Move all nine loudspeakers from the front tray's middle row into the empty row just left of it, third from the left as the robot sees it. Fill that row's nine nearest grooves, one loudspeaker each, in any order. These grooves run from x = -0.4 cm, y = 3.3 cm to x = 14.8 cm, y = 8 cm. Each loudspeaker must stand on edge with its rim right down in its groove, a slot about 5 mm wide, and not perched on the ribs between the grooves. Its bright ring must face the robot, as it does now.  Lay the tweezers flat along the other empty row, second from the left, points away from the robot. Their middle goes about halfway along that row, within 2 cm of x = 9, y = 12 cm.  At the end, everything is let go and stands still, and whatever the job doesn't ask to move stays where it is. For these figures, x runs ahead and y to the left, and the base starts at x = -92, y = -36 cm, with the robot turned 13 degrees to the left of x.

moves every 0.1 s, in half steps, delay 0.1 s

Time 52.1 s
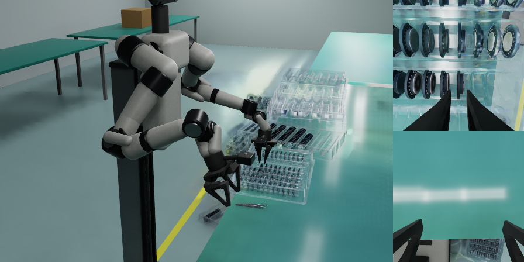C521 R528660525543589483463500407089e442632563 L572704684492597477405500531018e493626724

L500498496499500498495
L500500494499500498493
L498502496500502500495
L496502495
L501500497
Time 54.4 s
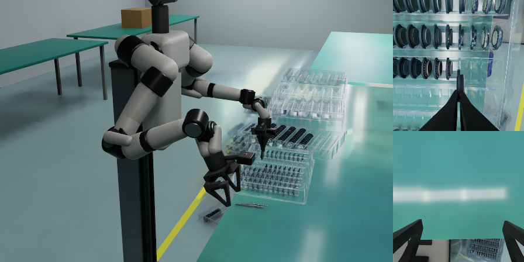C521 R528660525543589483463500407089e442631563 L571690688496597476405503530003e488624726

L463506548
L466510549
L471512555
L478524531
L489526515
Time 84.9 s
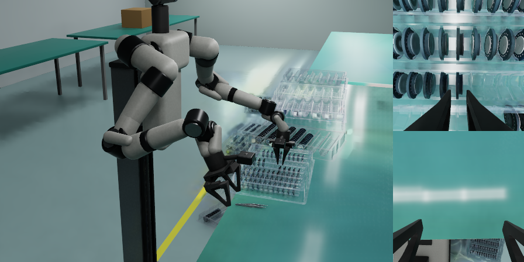C521 R528659525543589483463500407089e442631563 L590702677493597477405500531017e513622719

L497524499
L500520496
L504510498500500500490
L504504498500500500490
L504498498499500498495
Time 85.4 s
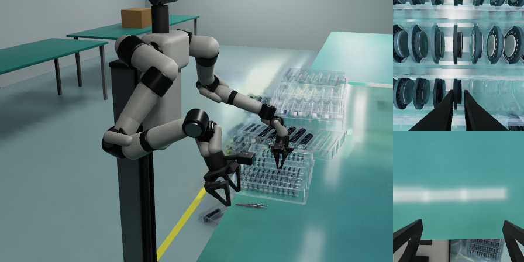C521 R528659525543589483463500407089e442631563 L590707677492597477405500531009e513623718

hold
L500472500
L500448500
L499432507
L493434514
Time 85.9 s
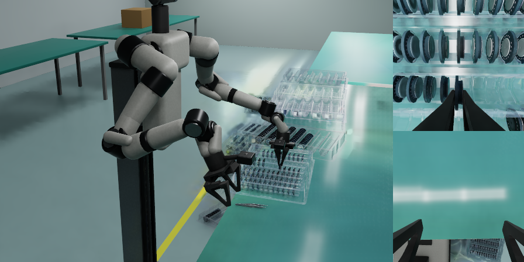C521 R528659525543589483463500407089e442631563 L590701676494597476405502532009e512622720

L472460542
L457480559
L456496555503500507500
L452510550502502506500
L458510550
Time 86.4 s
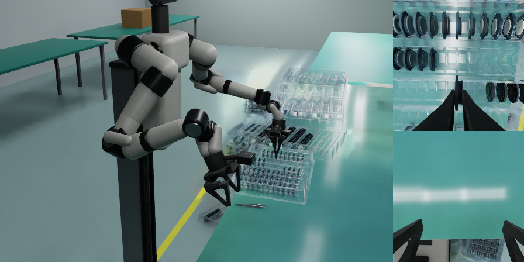C521 R528659525543589483463500407089e442631563 L586692686494597476405502531009e506618727

L460514551
L471526529
L485530515
L491530510
L495520504
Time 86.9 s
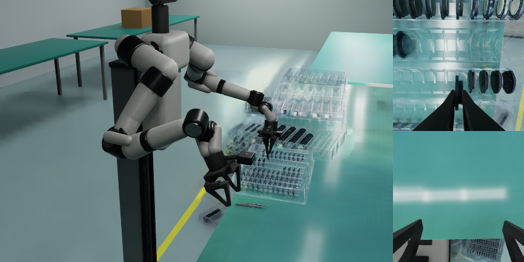C521 R528659525543589483463500407089e442631563 L579698695493597477405500531009e500618730

L503512501
L506510498
L504512498
L503512497
L504510498
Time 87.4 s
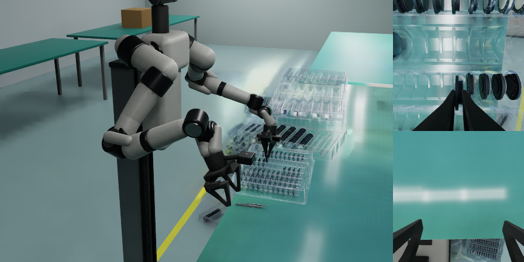C521 R528659525543589483463500407089e442631563 L579702695493597477405500531009e501619729

L504510498
L502506499
hold
hold
hold
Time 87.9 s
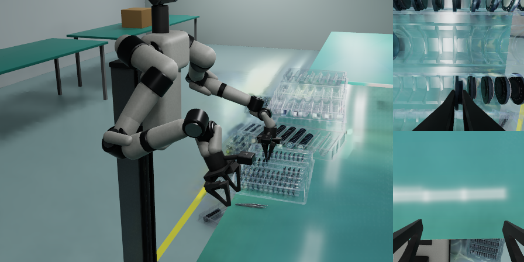C521 R528659525543589483463500407089e442631563 L579704695493597477405500531009e502619728

hold
L504502498
L504506498
L504508498
L504508498
L507506497
L507508497
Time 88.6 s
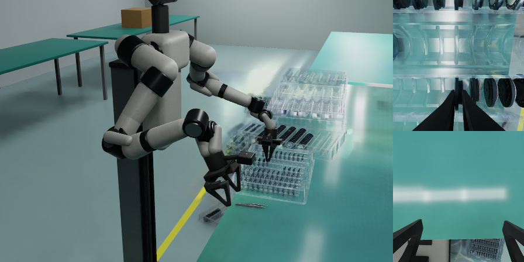C521 R528659525543589483463500407089e442631563 L580706694493597477405500532009e503619727

L504506498
L506498498
L504496498
L504496498
L504496500
L504496500
L504496498
L504496498
L504498498
L504498500
L497496503
L490498508
L490500508
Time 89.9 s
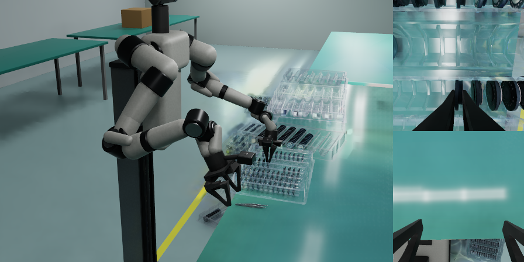C521 R528659525543589483463500407089e442631563 L580707694493597477405501531009e504620727

L491502504
L494502500501500502510
L496502500501500502510
L494478502501500502508
L493454505
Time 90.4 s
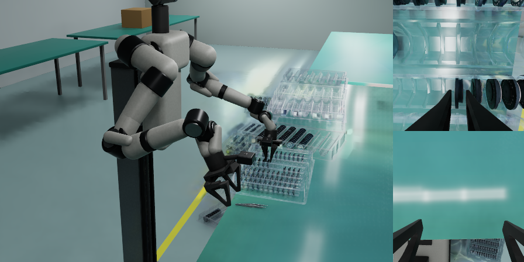C521 R528659525543589483463500407089e442631563 L580706694494597476405502531017e503620727

L502448495
L502466484502500506500
L514482460500500506500
L532488446
L534492451
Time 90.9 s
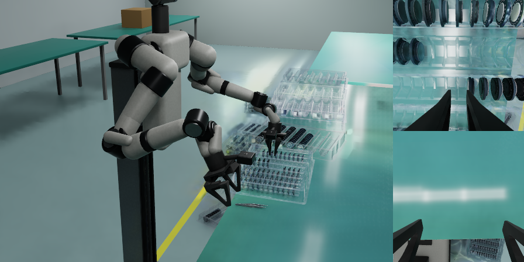C521 R528659525543589483463500407089e442631563 L585697686494597476405502532017e506618727

L534498467
L525508470
L516512472
L513508479
L509506485
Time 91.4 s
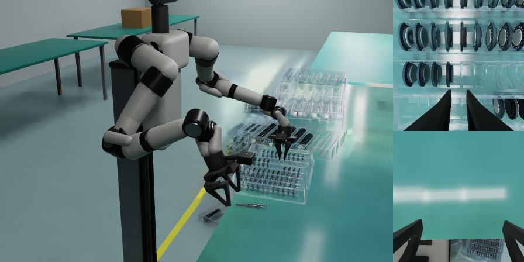C521 R528659525543589483463500407089e442631563 L592697678494597476405503532017e513620721

L502512490
L498516494
L495518498
L496516495
L496516495
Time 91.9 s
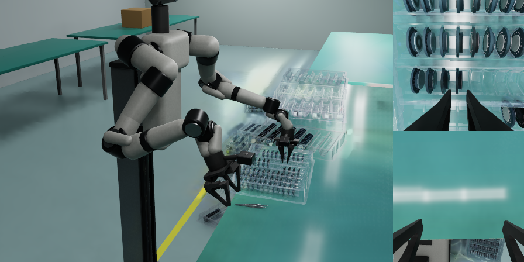C521 R528659525543589483463500407089e442631563 L595700676494597476405502531017e516621718

L498514494
L495510498
L496504500
L494504500
L492504501
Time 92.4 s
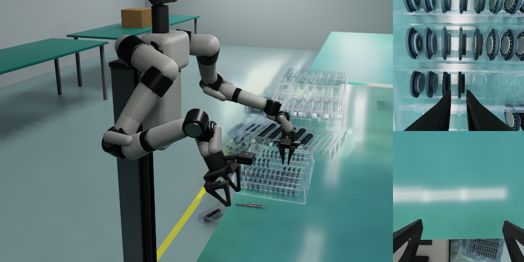C521 R528659525543589483463500407089e442631563 L595701675493597477405501531017e517622716

L492506501
L492506501
L492504501
L494502502
L496500502
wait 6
L498510501
L498520501
L498526501
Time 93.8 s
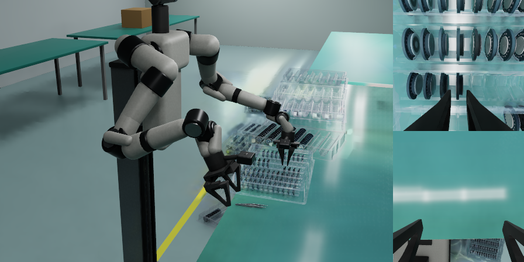C521 R528659525543589483463500407089e442631563 L594703676492597477405500531017e517622716

L503520497
L507510495499502498490
L503508497500500500490
L503500497500500500495
hold
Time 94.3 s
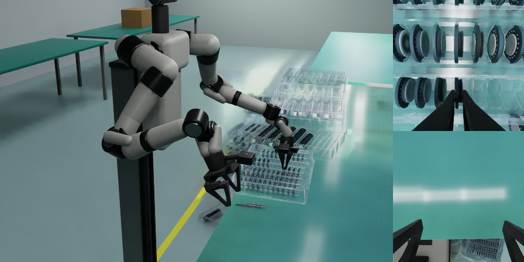C521 R528659525543589483463500407089e442631563 L594707676493597477405501531009e518623715

L501474497
L501448497
L500432504
L496432512
L480456541
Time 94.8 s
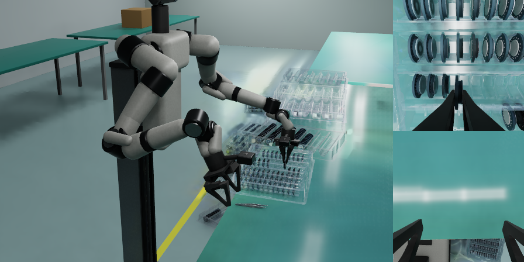C521 R528659525543589483463500407089e442631563 L594697675493597476406501533009e516621718

L467476561
L465492556
L461506553
L466508549
L470510553
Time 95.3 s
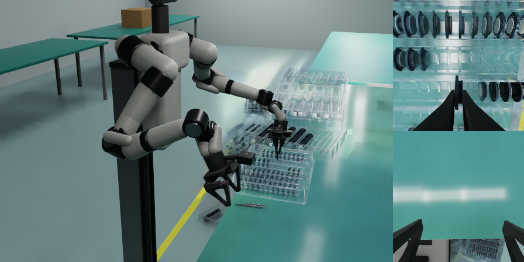C521 R528659525543589483463500407089e442631563 L587693689492597477405500531009e508618727

L483522531
L493528514
L499528509
L505514502
L511508500
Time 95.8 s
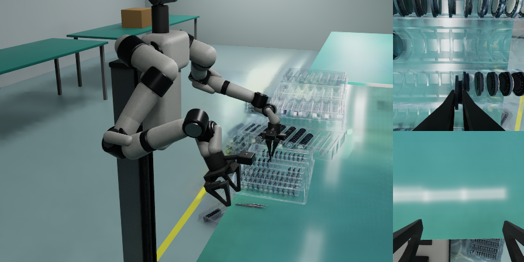C521 R528659525543589483463500407089e442631563 L583700694491597477405498531009e505618728

L510508498
L509510496
L509510496
L509510496
L510508498
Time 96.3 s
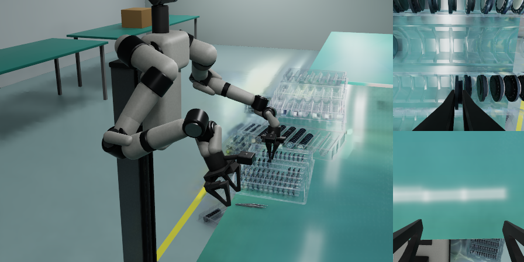C521 R528659525543589483463500407089e442631563 L583703693491597477405499532009e506618727

L510502498
L510496498
L510494498
L508496499
L508496499
L508496499
